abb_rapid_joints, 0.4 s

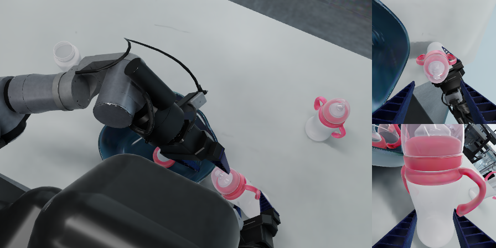R joints 13 -54 51 -131 46 37 -55, 271 -138 76, 78 37 -51, 61 -60 51, 60. L joints -43 46 -38 -123 78 70 16, 273 -33 197, -1 -67 -74, 14 -74 66, 81. Camera 90 -62 1037, 28 14 -95, 44 -90 0
T_ROB_R: MoveAbsJ [13.2,-54.0,50.7,-131.2,46.3,37.1,-54.5], vmax, fine, tool0;
T_ROB_R: g_MoveTo 59.7;
T_ROB_L: MoveAbsJ [-43.1,46.0,-38.1,-122.9,78.0,70.0,15.5], vmax, fine, tool0;
T_ROB_L: g_MoveTo 80.6;

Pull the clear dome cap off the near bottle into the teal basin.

T_ROB_R: MoveAbsJ [13.2,-54.0,50.7,-131.2,46.3,37.1,-54.6], vmax, fine, tool0;
T_ROB_R: g_MoveTo 19.5;
T_ROB_L: MoveAbsJ [-43.3,43.7,-40.2,-121.2,75.3,69.5,15.3], vmax, fine, tool0;
T_ROB_L: g_MoveTo 80.2;
